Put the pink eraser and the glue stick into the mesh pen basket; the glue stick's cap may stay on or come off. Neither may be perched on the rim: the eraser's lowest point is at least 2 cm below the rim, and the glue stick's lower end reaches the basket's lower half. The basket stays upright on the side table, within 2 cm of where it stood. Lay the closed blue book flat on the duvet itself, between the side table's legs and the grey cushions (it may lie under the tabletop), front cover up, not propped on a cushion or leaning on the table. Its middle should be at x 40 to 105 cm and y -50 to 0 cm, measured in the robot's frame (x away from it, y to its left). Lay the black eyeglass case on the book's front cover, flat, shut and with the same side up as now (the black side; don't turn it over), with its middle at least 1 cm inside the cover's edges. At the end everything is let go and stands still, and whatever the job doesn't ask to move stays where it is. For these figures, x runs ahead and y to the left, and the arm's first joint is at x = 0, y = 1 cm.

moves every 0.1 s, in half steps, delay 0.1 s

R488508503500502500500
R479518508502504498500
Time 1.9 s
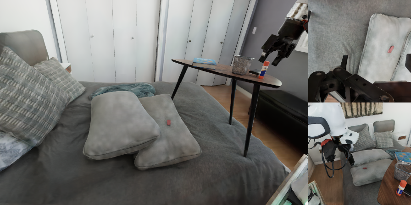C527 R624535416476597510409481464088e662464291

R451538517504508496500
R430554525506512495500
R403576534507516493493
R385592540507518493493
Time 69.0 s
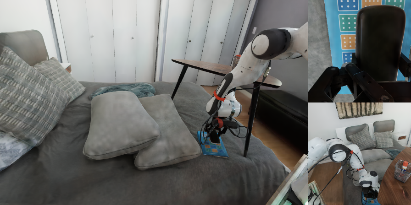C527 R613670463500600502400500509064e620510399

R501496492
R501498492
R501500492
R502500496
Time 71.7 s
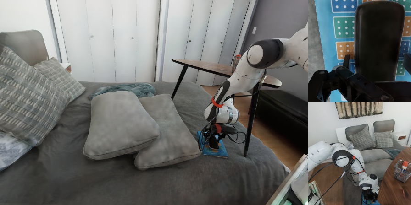C527 R613680463500600502400499509083e620520402

R502496498
R502496496
R502496496
R502476496
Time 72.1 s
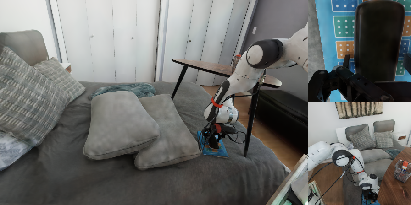C527 R613680463500600502400500508083e619519402

R502456496
R499430492
R496406482
R486388459
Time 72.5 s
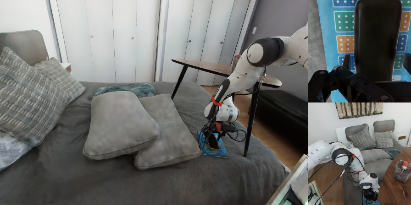C527 R613676465501600503400500508083e618516400

R478378440
R468376417
R464378403
R466390403
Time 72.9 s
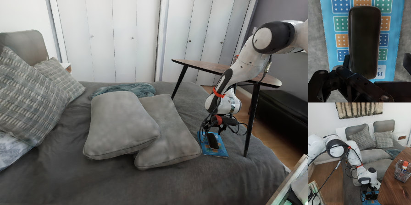C527 R609662461500600503400500508083e617503395

R473402410
R483420427
R492436440
R500456458
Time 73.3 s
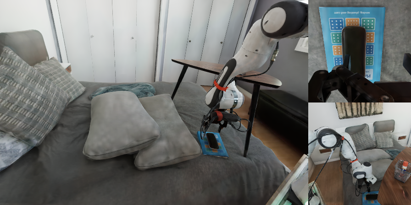C527 R603650451501600502400500508083e614491387

R505472471
R506482479
R507486485
R503488488
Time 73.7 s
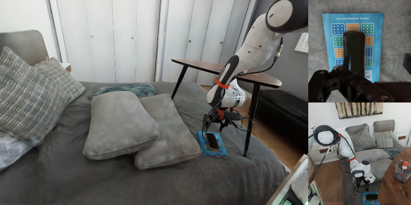C527 R603647448501600502400501509083e614487385

R501488488
R501488490
R499490492
R500494496
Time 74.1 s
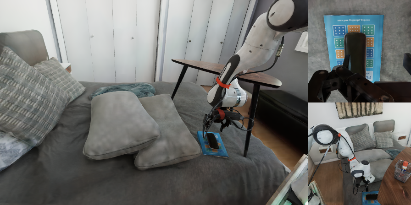C527 R603646447501600501400501509083e614486384

hold
hold
hold
hold
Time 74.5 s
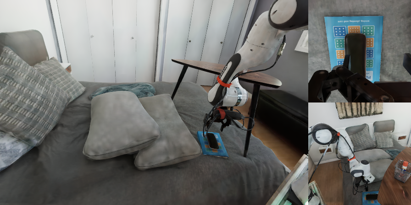C527 R603645446501600501400500509083e615485383

hold
hold
hold
hold
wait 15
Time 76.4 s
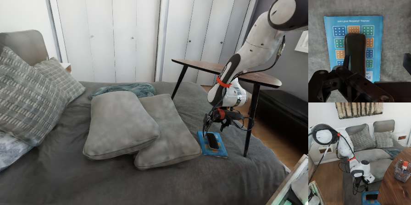C527 R603645446501600501400500509083e614486384

hold
hold
hold
hold
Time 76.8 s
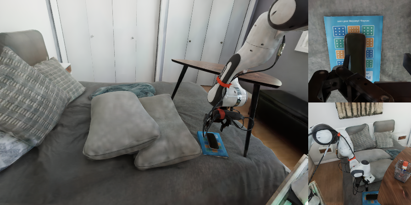C527 R603645446500600501400500509083e615486384

hold
hold
hold
hold
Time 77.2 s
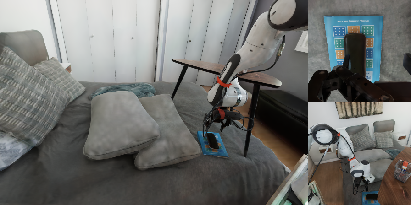C527 R603645446500600501400500509083e615486384

hold
hold
hold
hold
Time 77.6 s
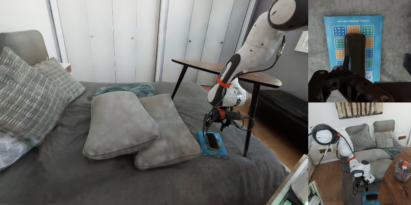C527 R603645446500600501400500509083e615486384

done
